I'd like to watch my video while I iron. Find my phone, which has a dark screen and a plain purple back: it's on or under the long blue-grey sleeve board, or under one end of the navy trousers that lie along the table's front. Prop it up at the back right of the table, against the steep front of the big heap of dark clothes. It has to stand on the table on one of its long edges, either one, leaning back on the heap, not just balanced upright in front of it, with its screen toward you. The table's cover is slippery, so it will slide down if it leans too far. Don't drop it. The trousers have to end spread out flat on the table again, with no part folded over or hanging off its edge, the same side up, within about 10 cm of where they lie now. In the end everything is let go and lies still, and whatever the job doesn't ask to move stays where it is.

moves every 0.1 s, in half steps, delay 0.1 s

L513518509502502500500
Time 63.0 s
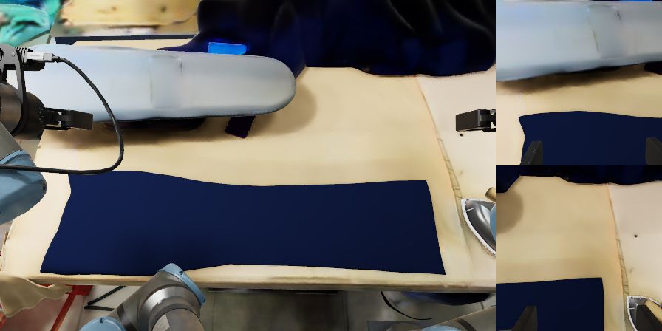C563 R602639339502589546600499498087 L413635343500587549600503494088

L525536516506504498500
L549570532512508497500
L561588541516510495500
L574606549518512495500
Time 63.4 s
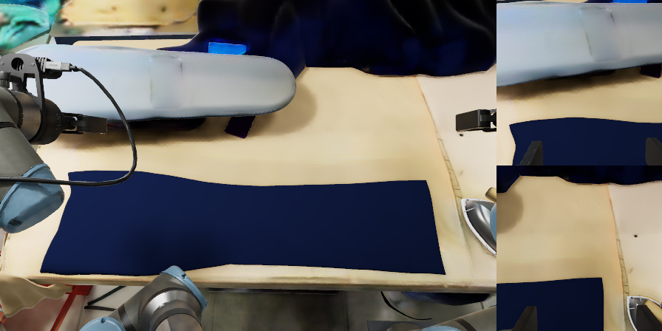C563 R602639339502589546600499498087 L418644347503585552600502491088

L574606549518512495500
L574608549518512497500
L574608551516512495500
L574608551516512495500
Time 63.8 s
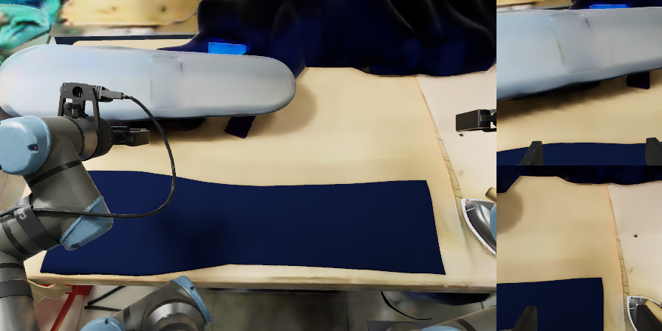C563 R602639339502589546600499498087 L431663356509579561599501484088

L576608550518514495500
L576610548518514495500
L576610548518514495500
L576610548516512495500
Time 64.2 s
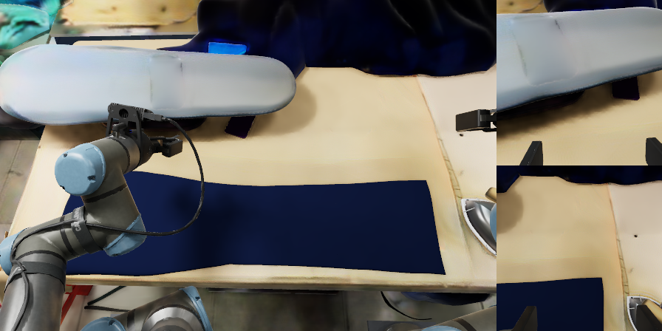C563 R602639339502589546600499498087 L445682365517571568597500476088

L576610548516512495500
L574610551516512495500
L572610551516512495500
L573606557514510495500
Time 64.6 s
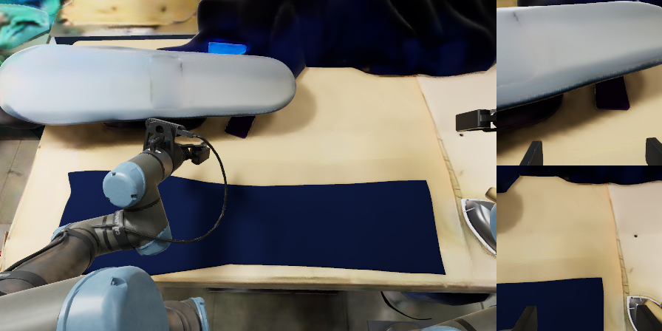C563 R602639339502589546600499498087 L458702374525563574595500468088

L571604561510508495500
L566598573506504498500
L560594578
L552578572
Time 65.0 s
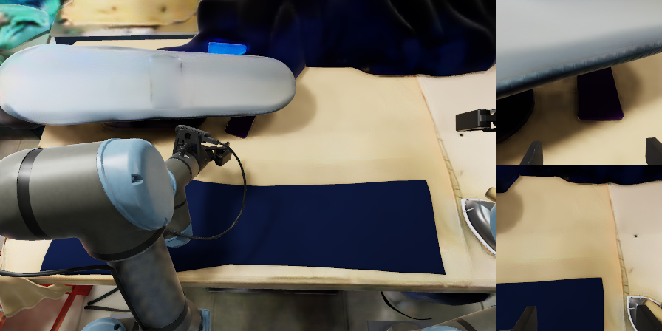C563 R602639339502589546600499498087 L472723388529558576593500464088

L543568561
L529546542
L520534531
L509514515
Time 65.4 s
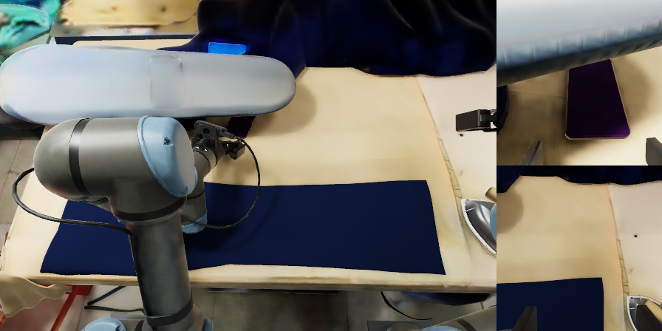C563 R602639339502589546600499498087 L478732396529558576593500464088

L505506508
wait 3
L502500502
L502502504
L502502504
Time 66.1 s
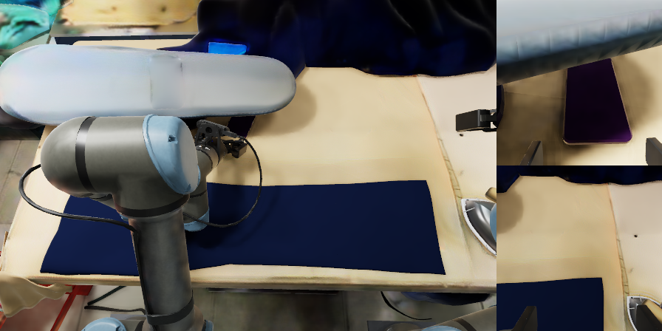C563 R602639339502589546600499498087 L479733398529558576593500464088

L502504504
L504504504
L504504504
L502504504
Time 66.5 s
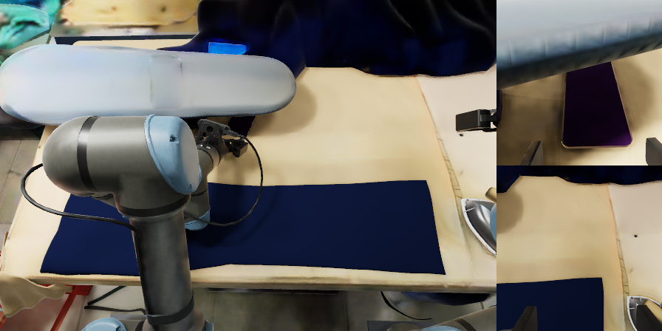C563 R602639339502589546600499498087 L480733399529558576593500464088

L502504504
L502504504
L502504504
L502504504
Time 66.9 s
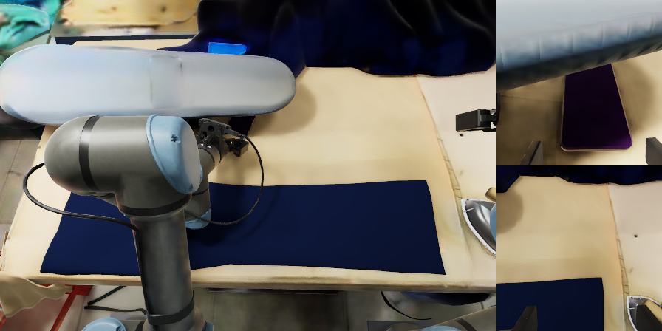C563 R602639339502589546600499498087 L480733399529558576593500464088

L502504504
L502504504
L502504504
L504504504
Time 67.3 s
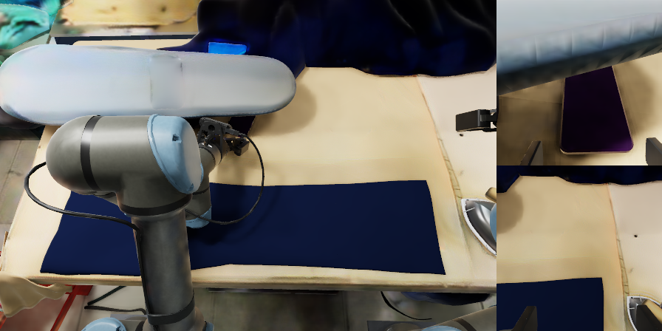C563 R602639339502589546600499498087 L480734400529558576593500464088

L504504504
L502504504
L502504504
L502504504
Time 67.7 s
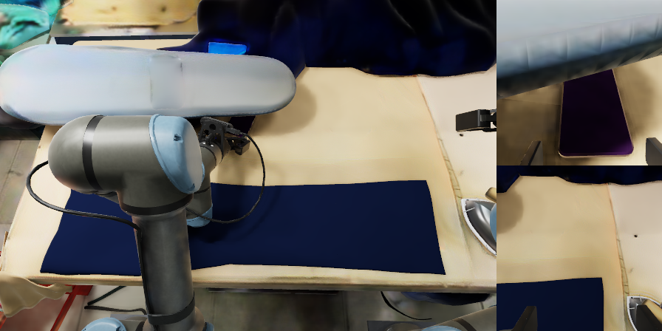C563 R602639339502589546600499498087 L481734401529558576593500464088

L502504504
L502504504
L502504504
L504504504
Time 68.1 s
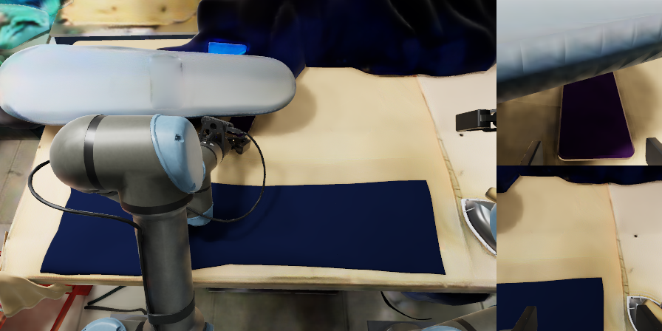C563 R602639339502589546600499498087 L482734402529558576593500464088

L502504504
L502504504
L502504504
L502504504
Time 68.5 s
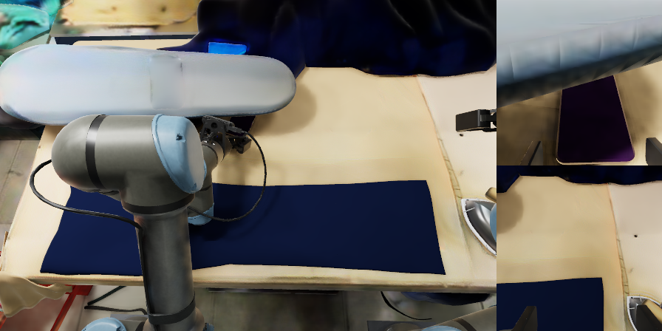C563 R602639339502589546600499498087 L482735402529558576593500464088

L502504504
L502504504
L502504504
L502504504
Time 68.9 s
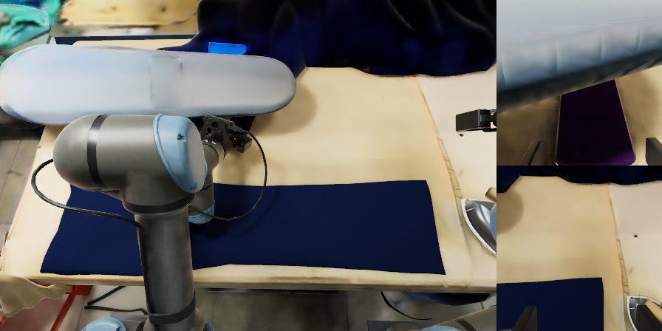C563 R602639339502589546600499498087 L483735403529558576593500464088

L502504504
L502504504
L502504504
L502506504
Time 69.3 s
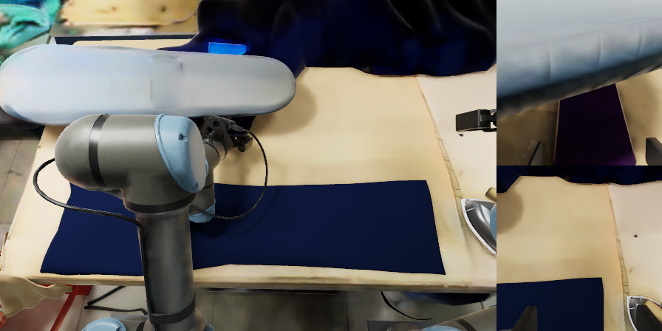C563 R602639339502589546600499498087 L483735404529558576593500464088

L502506504
L502506504
L502504504
L502504504
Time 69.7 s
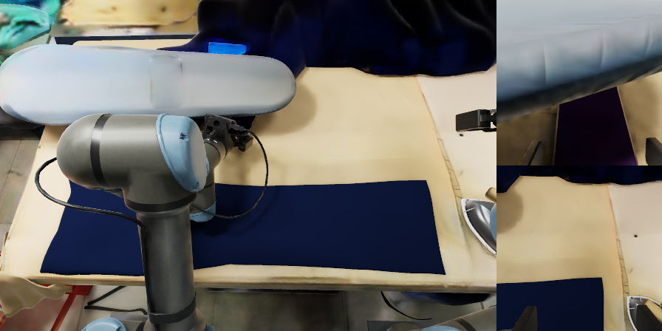C563 R602639339502589546600499498087 L483736405529558576593500464088

L500506502
L500506504
L500506504
L502504504
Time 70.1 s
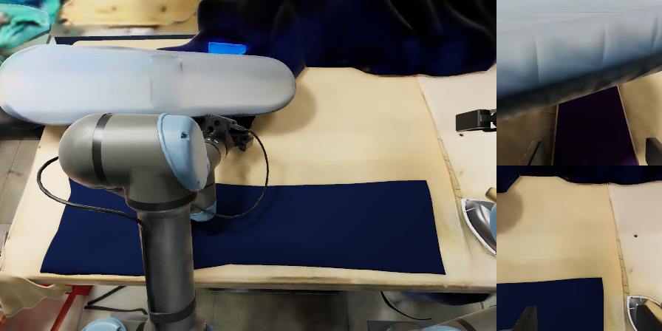C563 R602639339502589546600499498087 L484737405529558576593500464088

L502506502
L502506504
L500504504
L500504502
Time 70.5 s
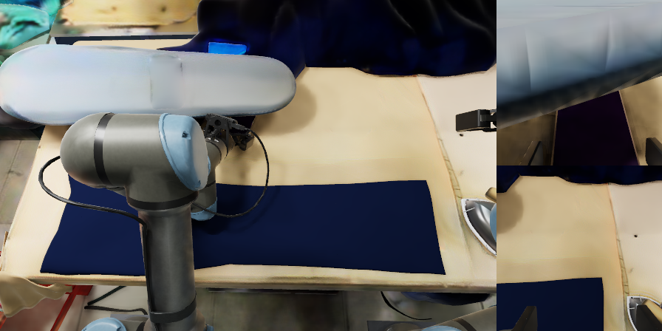C563 R602639339502589546600499498087 L484737406529558576593500464088

L500506500
L500506500
L500506500
L500504500
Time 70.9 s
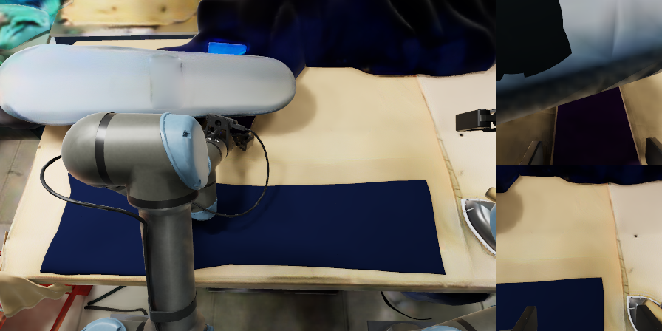C563 R602639339502589546600499498087 L484738406529558576593500464088

L500504500
L500504500
L500504500
L500506500
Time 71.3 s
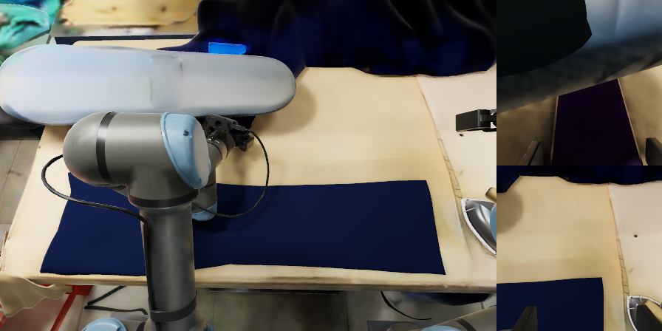C563 R602639339502589546600499498087 L484739406529558576593500464088

L500504500
hold
hold
hold
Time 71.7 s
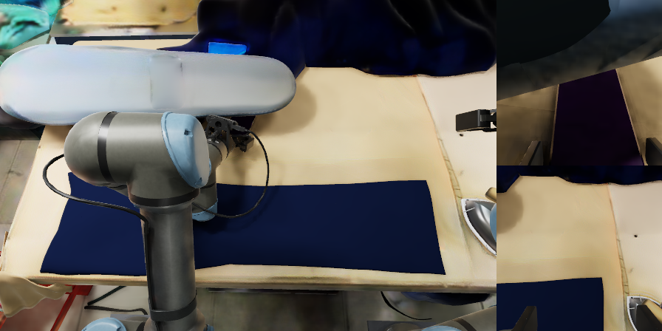C563 R602639339502589546600499498087 L484739406529558576593500464088

hold
L500500500502500500460
L500498500502500500460
L500498500500500500460
L500500498498500500460
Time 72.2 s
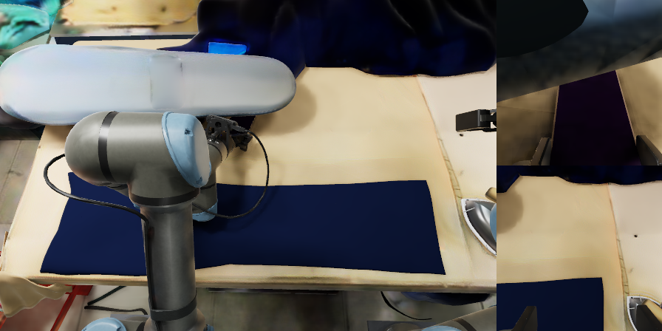C563 R602639339502589546600499498087 L484739406529557577593500464075

L500500498500500500460
L500500498500500500460
hold
hold
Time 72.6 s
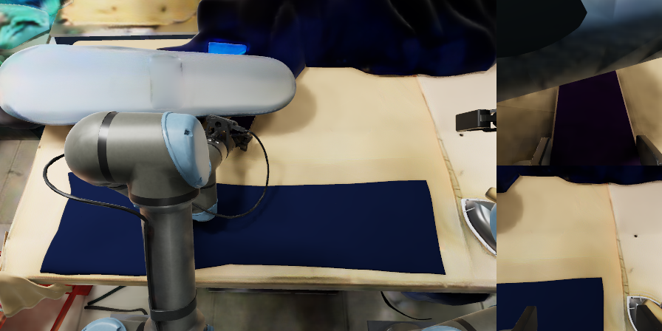C563 R602639339502589546600499498087 L484739406529557577593500464075

hold
hold
L497496488
L492490479
L485482457
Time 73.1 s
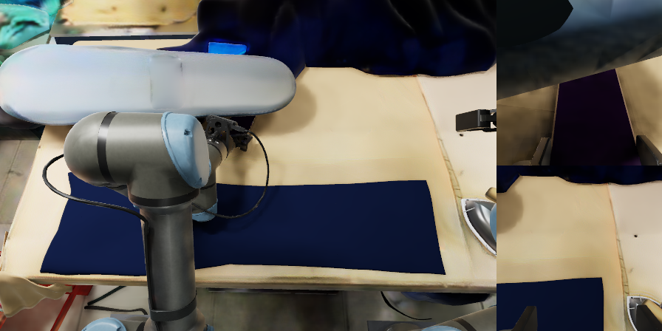C563 R602639339502589546600499498087 L484739405529558576593500464075

L478476448
L479474437502504500490
L483474437502508500490
L505476431502526500490
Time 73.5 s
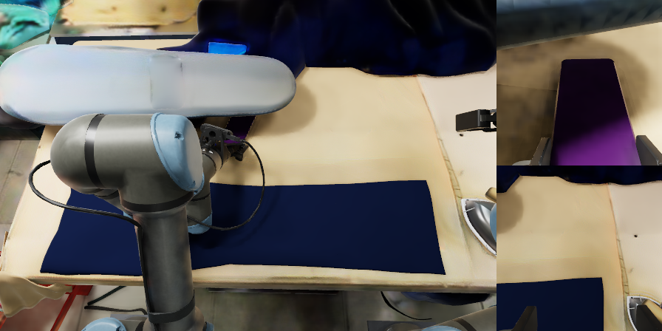C563 R602639339502589546600499498087 L481736395530558576593500463075

L522478424502542500490
L538482419502556500490
L542482417502560500490
L539484427502554500490
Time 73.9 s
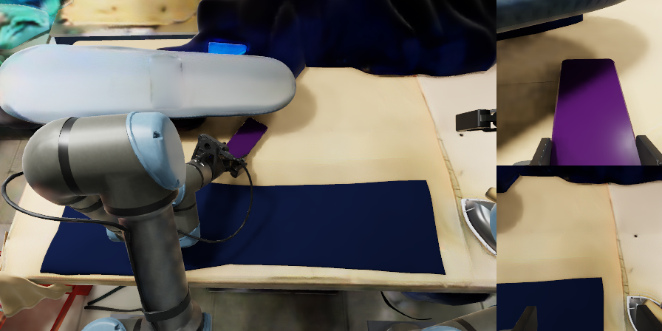C563 R602639339502589546600499498087 L485733381549558565580499440075

L531486439502546500490
L521490460502530500490
L516492473502522500490
L507494487502510500490
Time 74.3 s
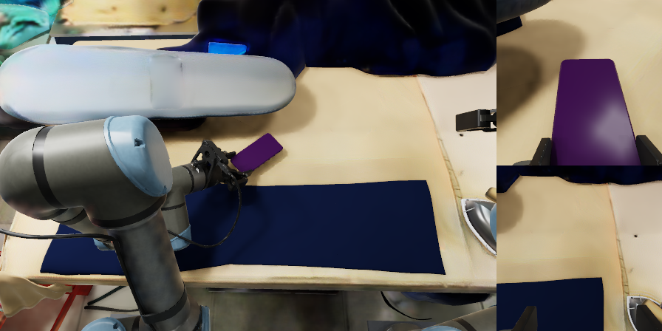C563 R602639339502589546600499498087 L491732371565558550561499421075

L502496494
L498496500
L498496502
L498496502
L498496502
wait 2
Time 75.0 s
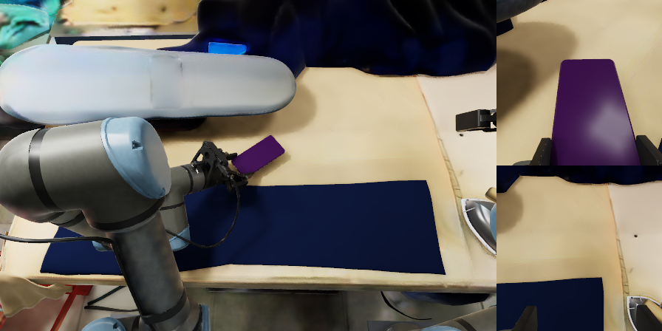C563 R602639339502589546600499498087 L491731369566557548559500419075

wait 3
R487508509500486502500 L504482498509502507490
R473514518500472502500 L508462493517502513490
R449530536500448504492 L517430489532506526490
R431538545500434506492 L523410484542508531490
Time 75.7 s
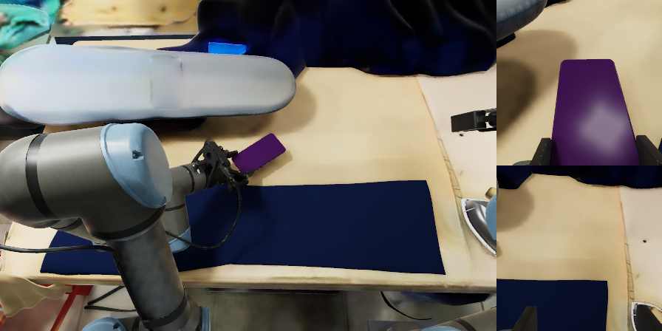C563 R599640341496589546600500509087 L492727369564557552558509419075

R420546554502422506486 L533404485551510538490
R420546552502422506493 L535414489551510540490
R422546552502422506488 L544430495553510542490
R422546552501422508494 L548436496553510542490
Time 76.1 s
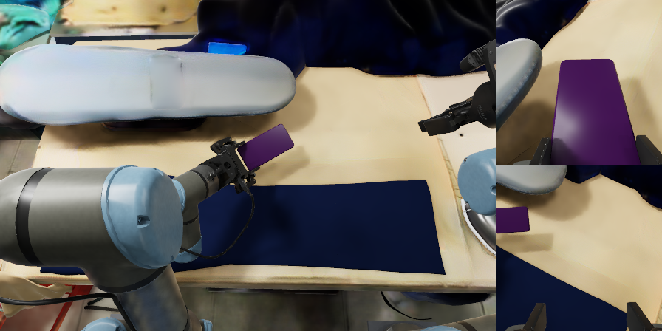C563 R585648350472588539585503553074 L497711367554553565547545424075

R422542554501420508489 L554442498555510542490
R422542554503420508494 L554442498555512544490
R422544552502420506489 L554442498555512544490
R422544550502422506494 L552442498555512544490
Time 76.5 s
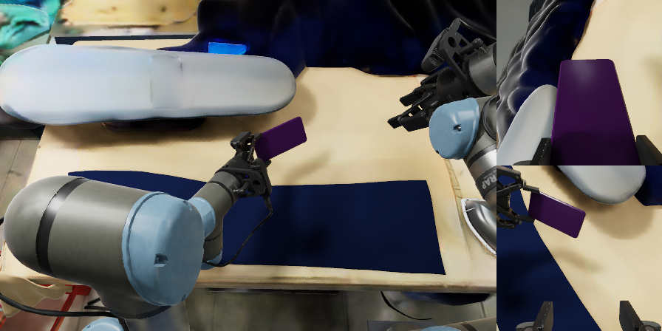C563 R571656359453586521548506587062 L506699367546541579525579444075

R420544550500420506489 L552444498553510540490
R420544550501420508494 L550448498551510540490
R422544552501420508488 L544456497543508533490
R424544550502422506493 L536464497536506529490
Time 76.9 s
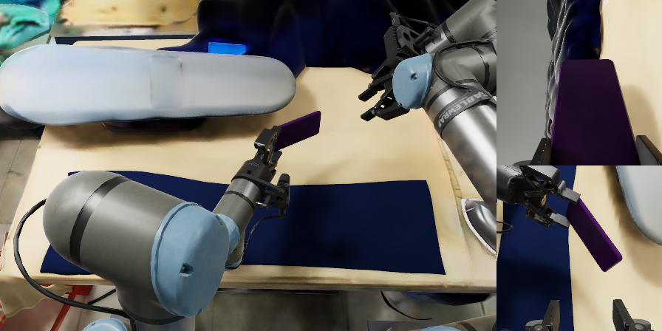C563 R557664368445584495500506600051 L515688366543524587499596473075

R433538543502432506490 L524476498523504518490
R443534536502442504500 L518484499517502515490
R460524527500460504495 L508494499506502506490
R471518520500472502500 L504500500
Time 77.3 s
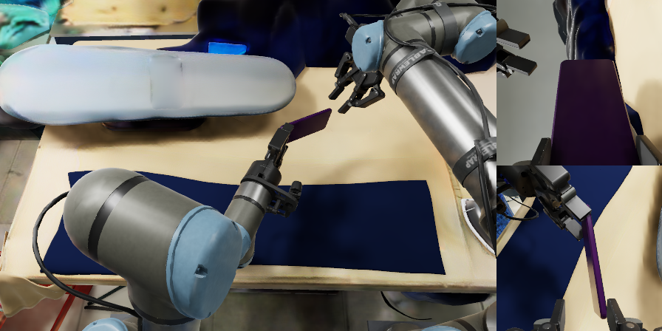C563 R545670376449582474460504592041 L520683366543516589487598489075

R487508509500486502500
R492504503
hold
hold
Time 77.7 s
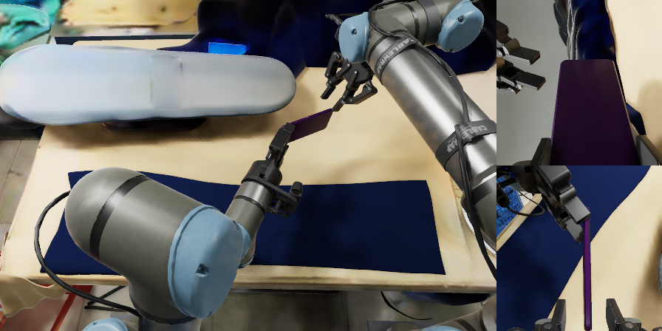C563 R543672377451582470452503587040 L520683366544516589487598489075

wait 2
R492514497
R481526493
R475536490
R473536490
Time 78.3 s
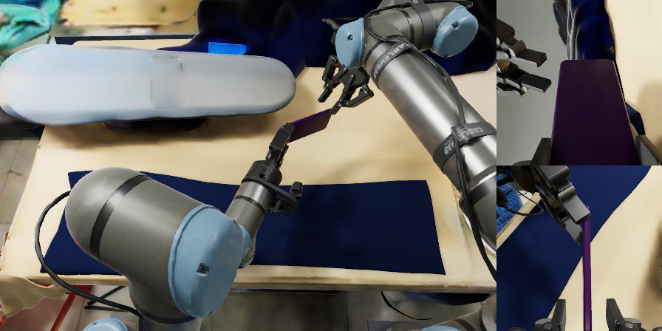C563 R541675377451582470451503587040 L520683366544516589487598489075

R479532490
R483524489
R491512493500500498467
R496504496500500500467
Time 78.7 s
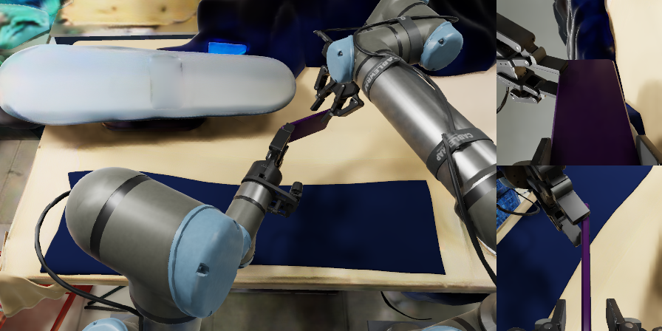C563 R537680375451582469451503587039 L520683366544516589487598489075

R498500500500500500467
R498500500500500500484
hold
hold
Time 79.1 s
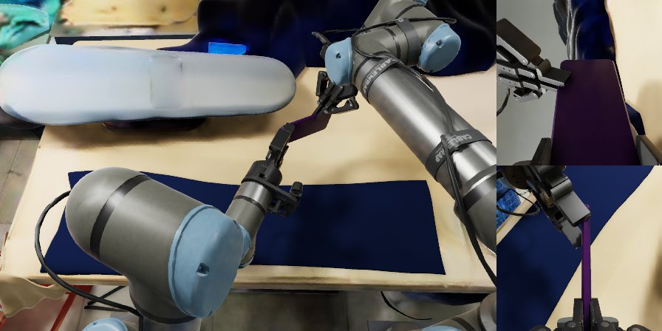C563 R537681375451582469451504587009 L520683366544516589487598489075

hold
hold
L500498500500500500514
L500498498500500500513
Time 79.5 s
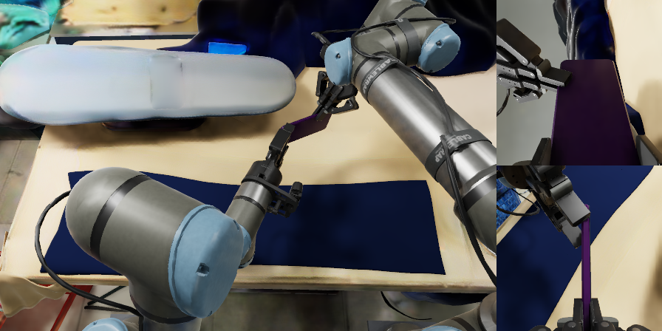C563 R537681375451582469451504587009 L520683366544516589487598489075

L490494479500500500513
L481492459500500500509
L458484451502504500500
L445480458502508500500
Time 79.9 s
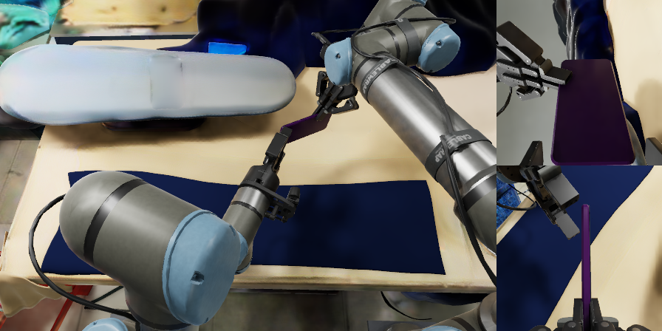C563 R537681375451582469451504587009 L518683362544516589487598489087

R515506511502486502500 L414470478500518500500
R532510522502472504500 L397464496500524500500
R561520541503446508500 L396466508500524500500
R576524554503432510500 L412472507502520502500
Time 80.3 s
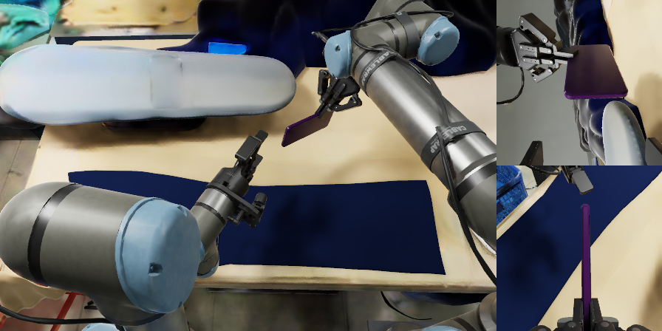C563 R540682377454581465442502581009 L502678358553516583486598490087

R589528563505420510500 L440482503500514502500
R591530565505420510500 L456486501500510500500
R593530565505418510500 L482494499
R593530565505418512500 L492496501
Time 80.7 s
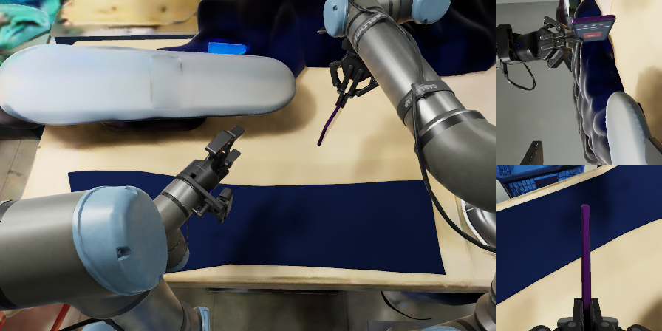C563 R555687388471580448410496544009 L492674359560516578485598492087

R591530563505418510500
R593530565505420510500
R591530567505420510500
R593530567505418512500
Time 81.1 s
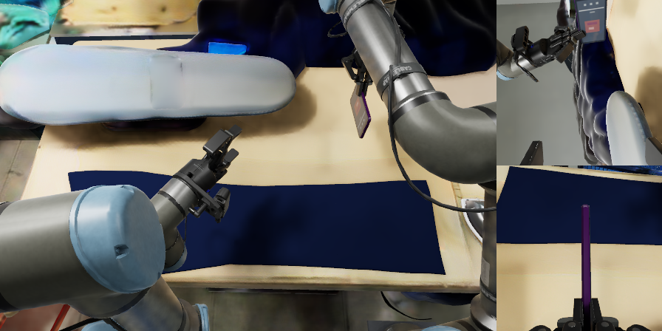C563 R571692400494581442401489494009 L491674359561516578485599492087

R591528565503418510500
R593528565503418510500
R593530567505420510500
R594530569505418512500
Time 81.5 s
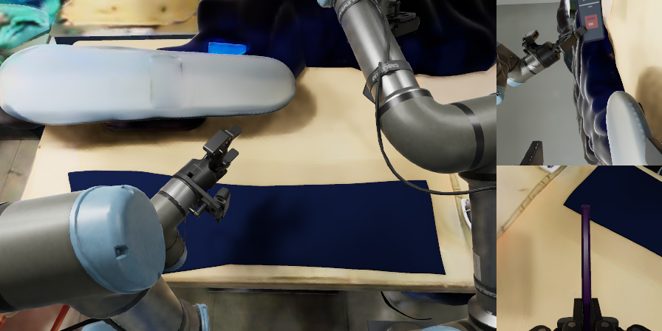C563 R588697412518583447418483445009 L491674359561516578485599492087

R594530569505418510500
R591530567505418510500
R591530567505420510500
R591524567505420510500
